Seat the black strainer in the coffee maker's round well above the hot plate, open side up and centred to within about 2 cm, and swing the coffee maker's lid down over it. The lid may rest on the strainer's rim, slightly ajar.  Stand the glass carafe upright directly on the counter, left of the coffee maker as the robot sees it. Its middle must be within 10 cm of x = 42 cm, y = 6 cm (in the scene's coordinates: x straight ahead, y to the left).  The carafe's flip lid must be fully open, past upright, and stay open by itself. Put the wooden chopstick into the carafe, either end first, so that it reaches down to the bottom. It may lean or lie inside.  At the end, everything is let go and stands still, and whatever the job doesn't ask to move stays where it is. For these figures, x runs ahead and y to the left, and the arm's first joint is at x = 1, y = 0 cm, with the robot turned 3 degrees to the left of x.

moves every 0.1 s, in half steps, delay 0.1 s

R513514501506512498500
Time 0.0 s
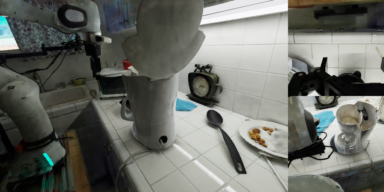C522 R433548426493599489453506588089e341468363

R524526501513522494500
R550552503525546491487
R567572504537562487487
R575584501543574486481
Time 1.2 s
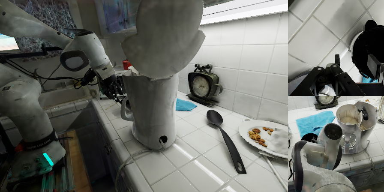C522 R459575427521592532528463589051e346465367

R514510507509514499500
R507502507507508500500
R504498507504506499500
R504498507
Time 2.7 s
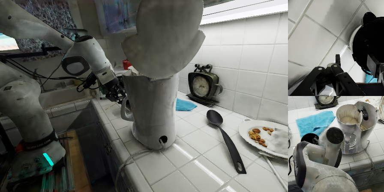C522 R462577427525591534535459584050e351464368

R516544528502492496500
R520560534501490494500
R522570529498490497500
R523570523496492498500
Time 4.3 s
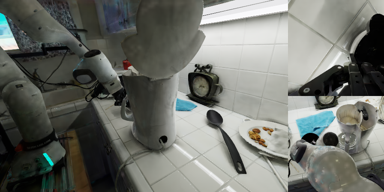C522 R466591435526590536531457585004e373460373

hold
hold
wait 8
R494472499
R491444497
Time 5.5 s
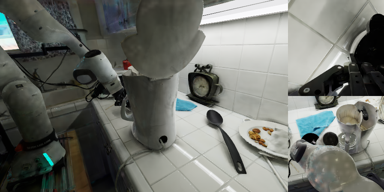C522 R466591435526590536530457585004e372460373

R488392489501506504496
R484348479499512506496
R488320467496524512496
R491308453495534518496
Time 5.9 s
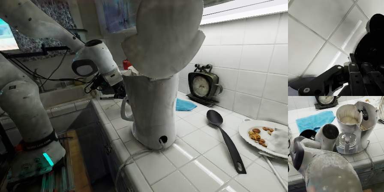C522 R466578435522591536533458585004e361462371

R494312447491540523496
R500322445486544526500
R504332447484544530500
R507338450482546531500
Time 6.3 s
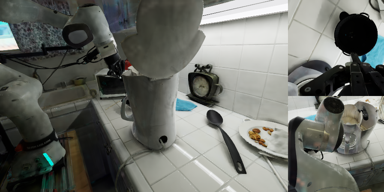C522 R465548430517593533550463578000e343466369

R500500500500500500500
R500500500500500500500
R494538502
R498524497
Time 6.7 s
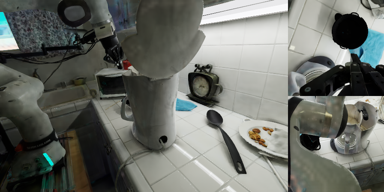C522 R465535429513594532556466575000e341467371

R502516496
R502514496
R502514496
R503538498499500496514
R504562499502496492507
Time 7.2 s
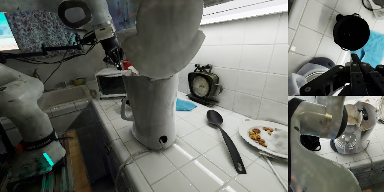C522 R465537429513594532556466575002e341467371

R505606504504488488518
R503640508506484484510
R503664508507480481526
R500674507508478480516
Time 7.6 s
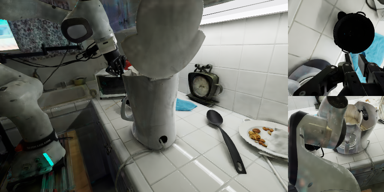C522 R466550430517592536549460577021e344466370

R502660506507478481525
R502644503505480482516
R504606502503486486511
R506576501501490490500
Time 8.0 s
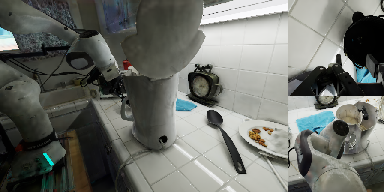C522 R466574431521588543537452580047e354463367

R507542500498494494500
R507518500
R507506500
R507500500
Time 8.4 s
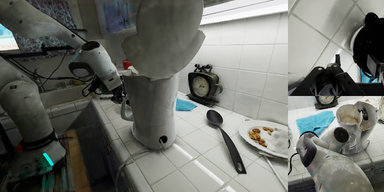C522 R466581431521587544533451581050e362462367

R507498500
R507500500
R504500499
hold
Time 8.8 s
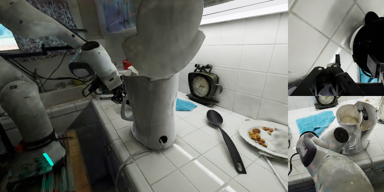C522 R466581431522587544532451581050e362462367

hold
hold
R504516514501500497500
R507532529504498495500
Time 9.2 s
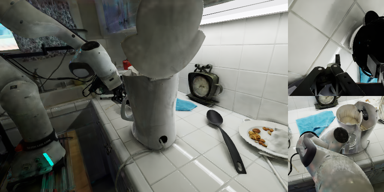C522 R466581431523587544532451581050e363462367

R512552540504498495500
R516570542
R520562534
R527550526
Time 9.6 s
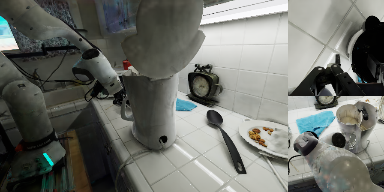C522 R466588437525585547531447579050e372461369

R525526517
R521510510
R516500506501498497460
R512494507502500499460
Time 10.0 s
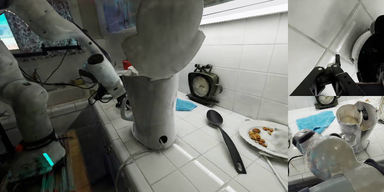C522 R468593438524586545530449581049e381460375

R507492507502500499460
R506492508502500499464
R503494505503500501473
R501496504503500501483
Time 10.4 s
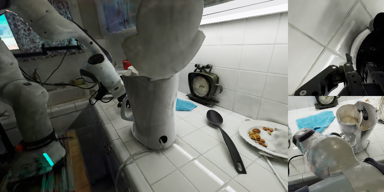C522 R469593439525586545530449581012e381460375

R499498503501500502493
R499498503501500502495
R499498503501500502495
R499498503501500502495
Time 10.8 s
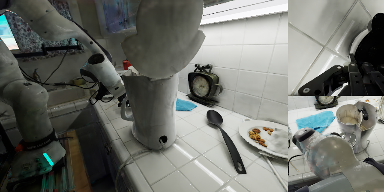C522 R470592439525585545530449580005e381460375

hold
hold
hold
hold
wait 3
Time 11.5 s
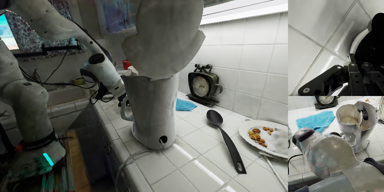C522 R470592439525585546530448580005e381460375

hold
hold
hold
hold
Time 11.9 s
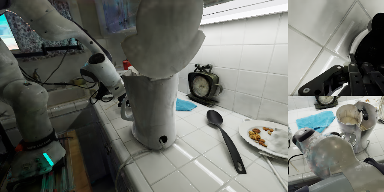C522 R470592439525586546530449580005e381460375

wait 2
R496484501
R494468499
R488436496
R478412493
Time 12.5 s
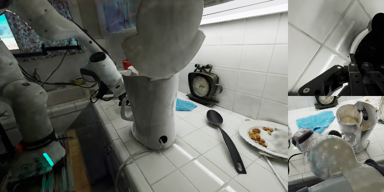C522 R471591439524586545530450581005e379460375

R473386482502508503495
R471368474500514507495
R476352463497522514495
R482344459495528518495
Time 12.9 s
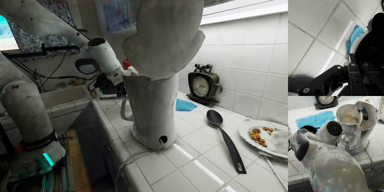C522 R470576438522588542535452581005e364461370

R492336459493532522495
R497336463491534523495
R501340466489534524495
R505344471489532527495
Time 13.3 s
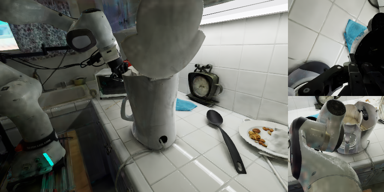C522 R468552431518592535552461576005e347465370

R507346474489532527495
R511346476490532528495
R513348477490532528495
R519350478490530528495
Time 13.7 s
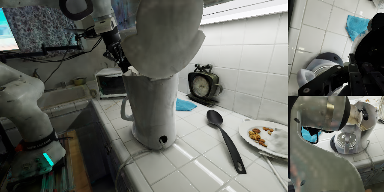C522 R468532425512595528567471568005e344466372

R528368467490526525495
R539384457492522524495
R551416435494516521495
R560440417497510517495
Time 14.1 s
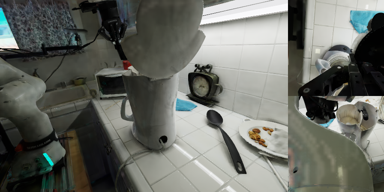C522 R469509416504598520581485556005e350463376

R569466397501504512495
R573482385502498506495
R567490391502494503495
R562492401504492502495
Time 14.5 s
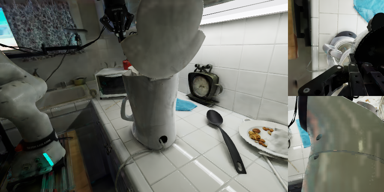C522 R477504397500598518586490551005e360461377

R548492435504490502495
R538492460503490501495
R527492487503490501495
R518492502502490499495
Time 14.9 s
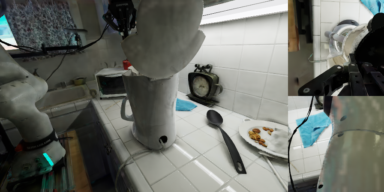C522 R482504385499598519586491550005e366460377

R512490511502490499495
R510492512502490499495
R509492513502490499495
R509494513503490498495
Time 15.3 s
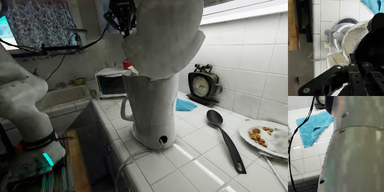C522 R483504384499598518586491550005e367460377

R509496513503490501495
R508498512503494501495
R507498510
R504498507
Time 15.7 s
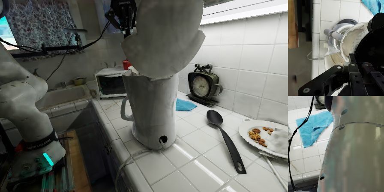C522 R484503385499598518584491554005e368460377

R501498504
hold
hold
hold
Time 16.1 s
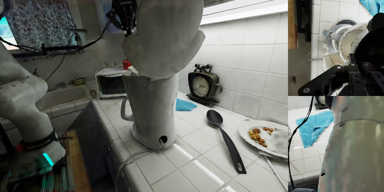C522 R485503385498598519584491554005e369460377

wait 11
R497512499
R499524498
R499548498
R501570497
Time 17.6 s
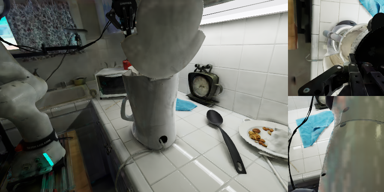C522 R484504385498598520584491554005e369460377

R504586495
R504594495
R504584495
R504572495502500496495
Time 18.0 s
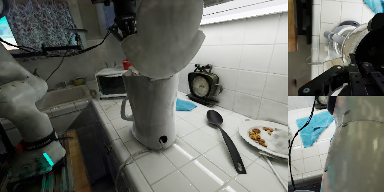C522 R484515385496598520584493554005e368460376

R506556494503500498495
R507546493
R510538493503500498495
R514534496
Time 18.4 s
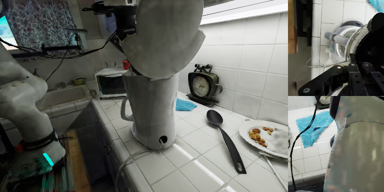C522 R484523385494598521584493553005e368460376

R515528497502500499495
R515524497
R518520498
R517516496
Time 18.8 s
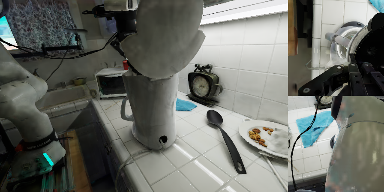C522 R483525385493597522584494553005e368460376

R517516496501498497527
R517516496501498497528
R517516496501500497525
R513514498501500497515
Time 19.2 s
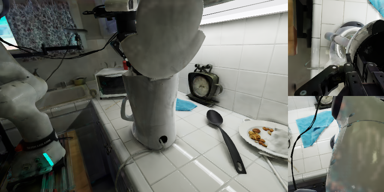C522 R484525384493597522584493554017e369460376

R509510499501500497506
R503504498
hold
hold
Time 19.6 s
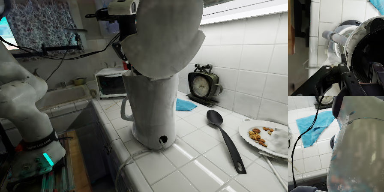C522 R486527384494597523584493554032e370460376

hold
hold
hold
hold
R497498502
R497498502
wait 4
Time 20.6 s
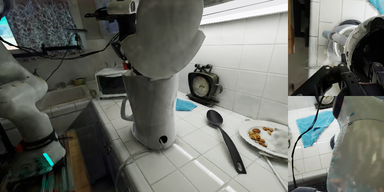C522 R486527384495597523584492554032e369460376

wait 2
R499476498496492491500
R495450496493484483500
R485420462488468464506
R471398428481456450506
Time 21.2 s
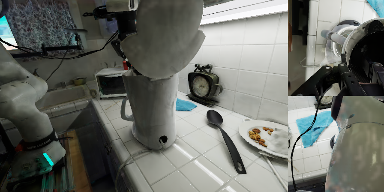C522 R486525385497597523582490556032e368460376

R458394393477448441513
R448398374478444438508
R442406366479442435514
R445414366479442435507
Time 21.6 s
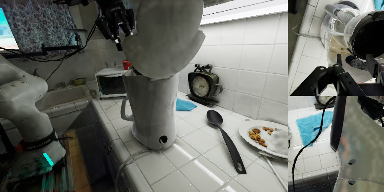C522 R482507370523596515557474578047e349464373

R454426369479442435513
R468434375477440436507
R497456380477438436505
R524474384478438438500
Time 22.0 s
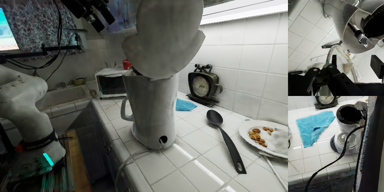C522 R476493349550585516522469593060e331473366

R546496395480444444500
R560508405481448450500
R554510433485460462500
R544508454487470473500
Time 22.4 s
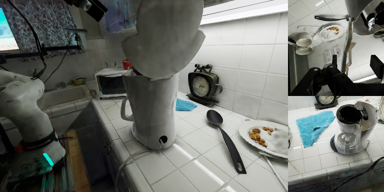C522 R480491332568568526487476596060e326480353

R528502474490482485500
R518498483493490493500
R511498488493496497500
R511500488494498499500
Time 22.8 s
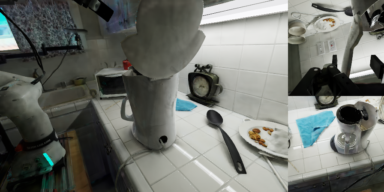C522 R483491330571563531476480595060e327483346

R511502488
R511502488
R511502488
R508500490
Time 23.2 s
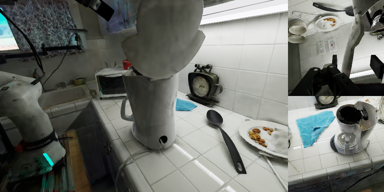C522 R484491329572563530476482595060e327484346

R506498491
R503496493
R502496496
hold
